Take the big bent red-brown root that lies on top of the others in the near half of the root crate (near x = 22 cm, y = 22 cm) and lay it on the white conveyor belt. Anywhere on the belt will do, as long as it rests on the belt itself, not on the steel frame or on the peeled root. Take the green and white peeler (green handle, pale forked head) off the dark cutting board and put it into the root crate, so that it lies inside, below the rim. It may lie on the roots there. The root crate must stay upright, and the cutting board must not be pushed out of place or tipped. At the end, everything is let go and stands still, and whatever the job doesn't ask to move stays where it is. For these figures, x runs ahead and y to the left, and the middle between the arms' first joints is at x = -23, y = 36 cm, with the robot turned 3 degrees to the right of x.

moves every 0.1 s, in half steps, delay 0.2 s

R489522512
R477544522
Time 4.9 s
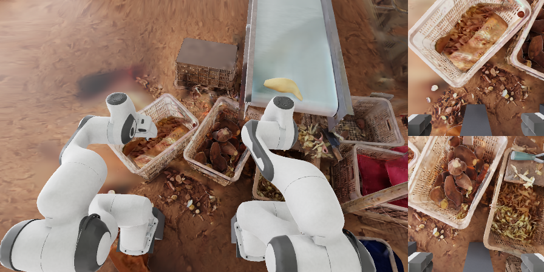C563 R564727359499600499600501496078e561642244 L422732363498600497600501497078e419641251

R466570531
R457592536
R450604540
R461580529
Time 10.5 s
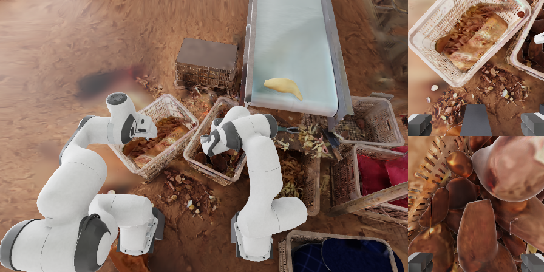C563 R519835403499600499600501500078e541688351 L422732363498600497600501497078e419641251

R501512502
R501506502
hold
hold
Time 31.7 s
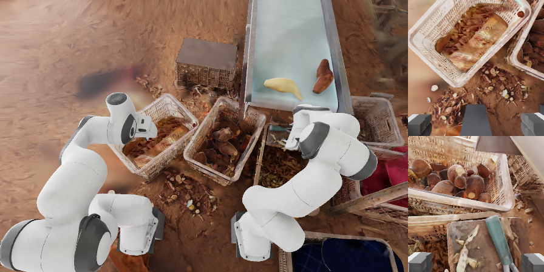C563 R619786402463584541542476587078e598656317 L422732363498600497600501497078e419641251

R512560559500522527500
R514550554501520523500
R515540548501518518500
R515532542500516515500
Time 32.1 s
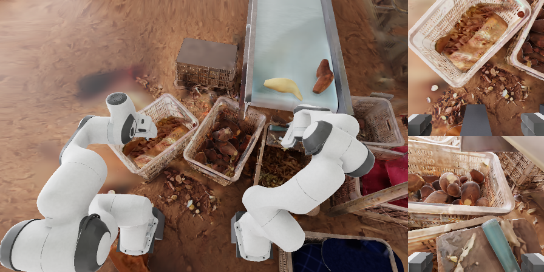C563 R617794408456579542552484584078e604664322 L422732363498600497600501497078e419641251

R513528536500514513500
R512526532499514511500
R512526532500512508500
R511526530500512508500
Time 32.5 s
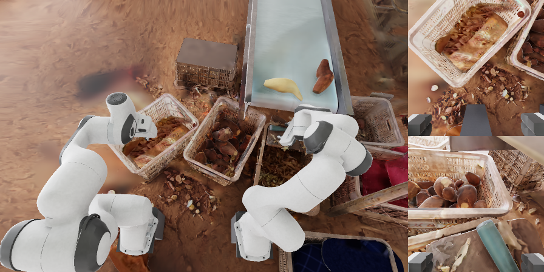C563 R617797412452577543555488582078e607668325 L422732363498600497600501497078e419641251

R513526528500512508500
R513522523500512508500
R515520521500510506500
R514516519501510504500
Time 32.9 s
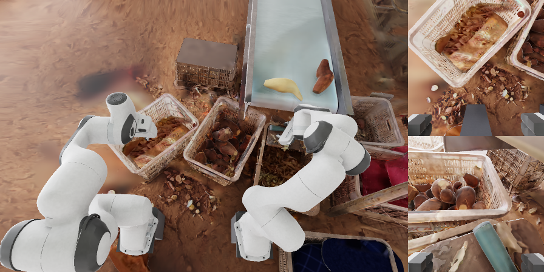C563 R616799414451575544557490581078e608671326 L422732363498600497600501497078e419641251

R515514516501510504500
R515512514501508502500
R515512514501508502500
R512512511501508502500
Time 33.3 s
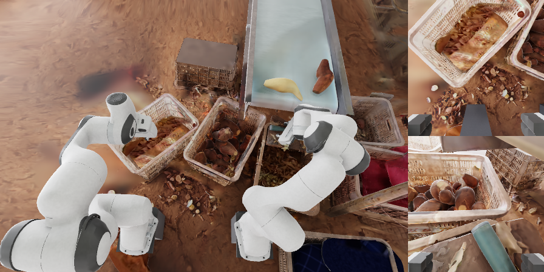C563 R616799415450575544558491581078e609672327 L422732363498600497600501497078e419641251

R511512507
R507510502
R504504501
hold
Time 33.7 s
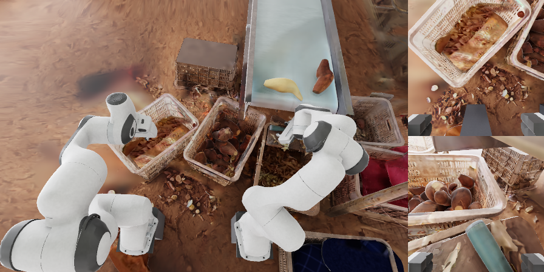C563 R618801417451574546561492579078e609674328 L422732363498600497600501497078e419641251

R499496498
R499496498
R499496496
R499496496
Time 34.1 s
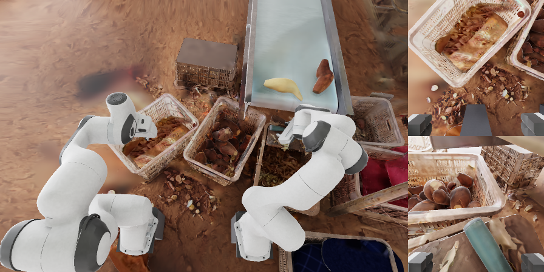C563 R618801417451574546562492578078e609674328 L422732363498600497600501497078e419641251

R499496496
R499496496
R499496496
R499496496
R499496496
R499496496
R499496496
R499496496
R499496496
R499498496
R498500494
R498500494
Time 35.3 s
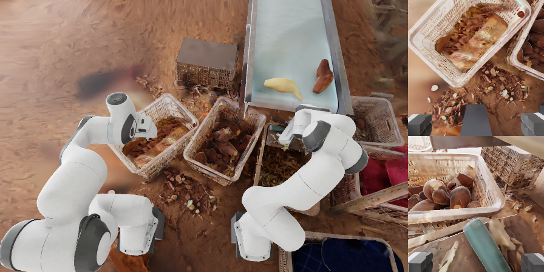C563 R618801417451574546561491578078e609674328 L422732363498600497600501497078e419641251

hold
hold
hold
hold
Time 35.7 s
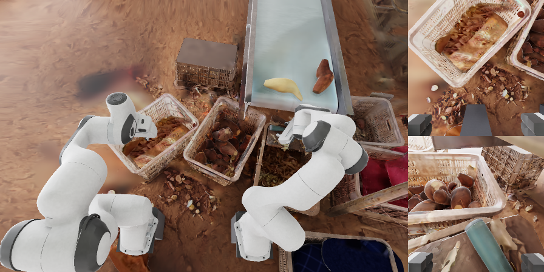C563 R618801417451574546561491579078e609674328 L422732363498600497600501497078e419641251

hold
R494520514
R489534526500498500500
R485544534
R489554541
R497556545
R505556544
